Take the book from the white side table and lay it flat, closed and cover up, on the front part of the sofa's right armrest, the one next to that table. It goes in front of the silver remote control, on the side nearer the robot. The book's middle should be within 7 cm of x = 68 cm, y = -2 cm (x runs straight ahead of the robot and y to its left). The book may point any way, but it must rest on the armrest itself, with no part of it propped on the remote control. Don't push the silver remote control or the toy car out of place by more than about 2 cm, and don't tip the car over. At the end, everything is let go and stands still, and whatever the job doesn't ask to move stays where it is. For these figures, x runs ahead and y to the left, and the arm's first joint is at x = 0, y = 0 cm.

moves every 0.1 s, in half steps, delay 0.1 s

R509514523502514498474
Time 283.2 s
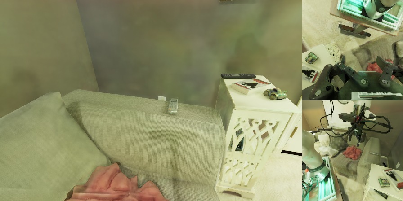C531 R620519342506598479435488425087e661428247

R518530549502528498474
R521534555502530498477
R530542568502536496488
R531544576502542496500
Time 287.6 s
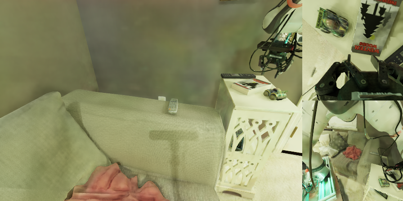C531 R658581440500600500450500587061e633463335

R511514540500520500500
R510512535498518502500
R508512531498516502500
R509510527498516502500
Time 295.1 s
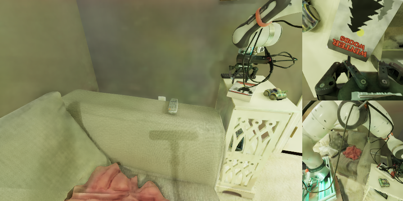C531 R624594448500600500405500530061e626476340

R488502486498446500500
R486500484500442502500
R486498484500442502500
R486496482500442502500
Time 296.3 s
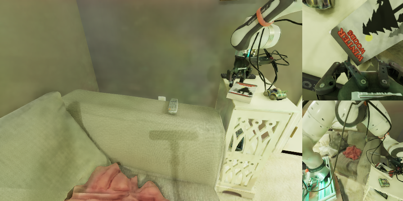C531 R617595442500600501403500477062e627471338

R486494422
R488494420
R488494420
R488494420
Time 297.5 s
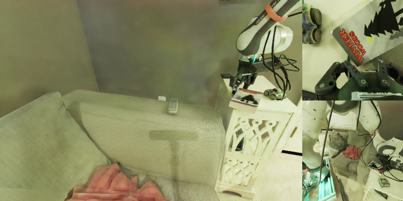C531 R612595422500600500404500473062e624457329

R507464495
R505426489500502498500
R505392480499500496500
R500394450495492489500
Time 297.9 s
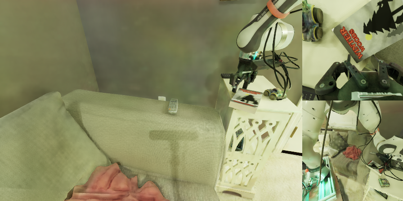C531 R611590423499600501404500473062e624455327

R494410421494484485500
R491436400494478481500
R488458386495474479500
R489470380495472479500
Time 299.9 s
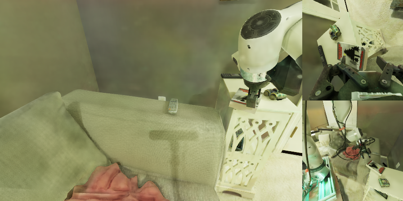C531 R601574378549575545456566439088e619433294

R509530489549488478500
R505534489549486478500
R502536488549484478500
R498538484547482478500
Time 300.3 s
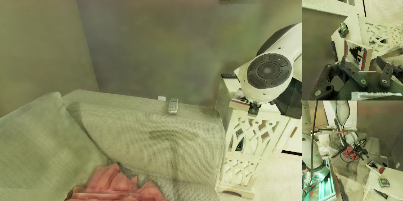C531 R602576377553555565469583454088e610437294

R496538481543482479500
R498534484532484484500
R498528488524486487500
R497522492519488490500
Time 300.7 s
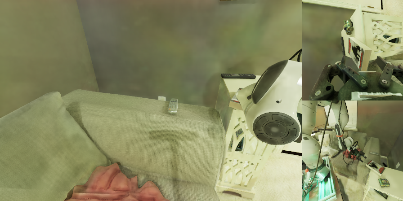C531 R601581374551535579481594470088e597445295

R497518494517488492500
R495516491517488492500
R495518489515486492500
R497518490513488492500
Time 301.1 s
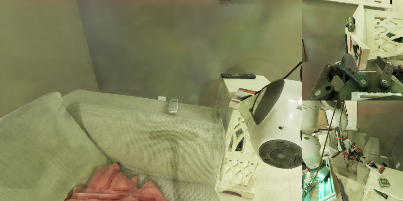C531 R600583373547526584487597477088e591450295

R499514492509492495500
R502510496504496497500
R502506500
R504502501
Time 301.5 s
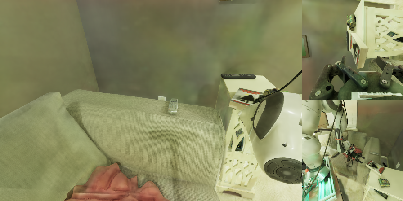C531 R599585372544522587491598481088e587453294

R506502499
R506502499
R506502499
R504502499
R504500499
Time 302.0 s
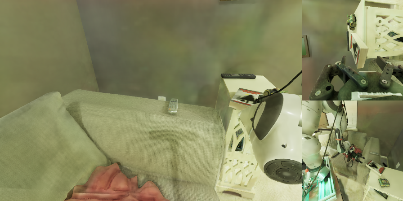C531 R599585372544521587491598481088e587454294

hold
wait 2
R510514517513500496500
R518528537524500489500
R523542553530498486487
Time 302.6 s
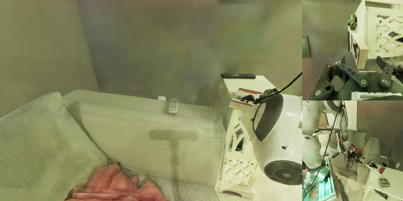C531 R600584373544518588492598484088e585456295

R524554566533498482487
R525548574524498487490
R523538575515498490500
R515524560509500495500
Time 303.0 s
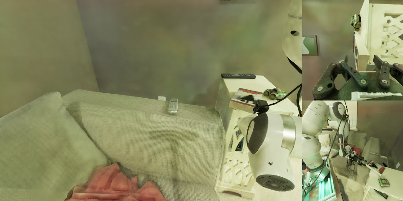C531 R605589381544503590499600497074e578468298

R509510543
R503504527502502500489
R500502514500502502489
R501502508500502502492
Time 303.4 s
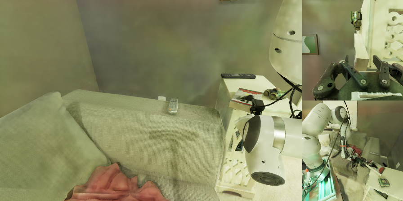C531 R606591386543499590501600500067e576474300

R501504506
R501504506
R501504506
R501504506
R503504504
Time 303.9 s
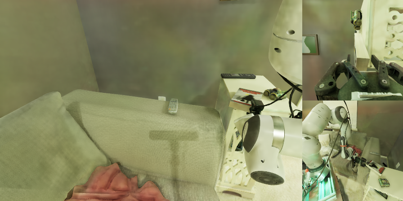C531 R606591387543499590500600501063e576474301

R502504502
R502504500
R500506500498500500460
R498506498498500500460
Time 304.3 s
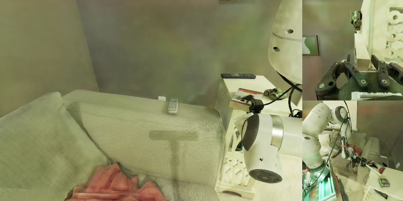C531 R607591388544499590500600501062e576474301

R498504498498500500460
R498502498498500500460
R498502500498500498461
R498502500498500498469
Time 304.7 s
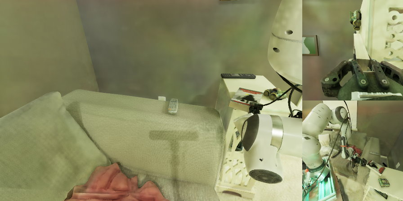C531 R607591388544500590500600501031e576474301

R498500500498500498469
R498500500498500498469
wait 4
R497484496
R497468494
R493440489
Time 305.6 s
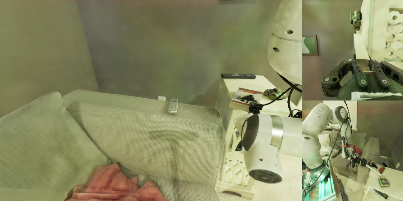C531 R607591388544500590501600500031e577474301

R492412483
R495394479
R499388478
R505408480
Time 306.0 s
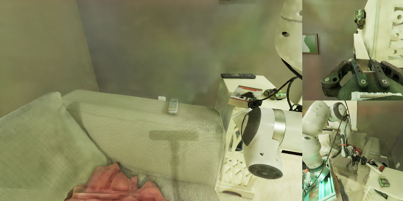C531 R604585387544501590502600498031e579468300

R510430485
R512448487506500503490
R511462491506498501490
R509468495506498501490
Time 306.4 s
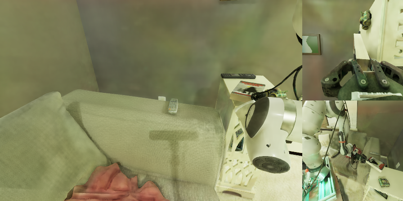C531 R604579385545502589501600497031e583461298

R504476497506498501490
R500484500
R498494500
hold
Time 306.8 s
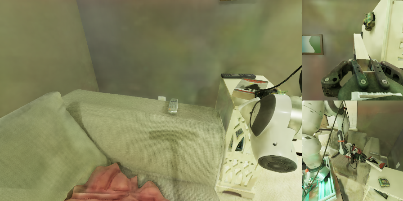C531 R605575384544501590501600499031e584458296

hold
R500504502
R500504502
R500504502
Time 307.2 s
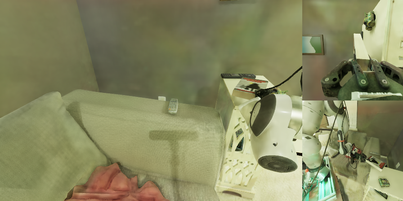C531 R605575384544500590500600500031e584458296

R500504502
R500504502
R500504502
R500504502
R500504502
R469506502500498500490
R439506500498498502490
R411506499498496504490
R396508495496496501490
R394508493494498499490
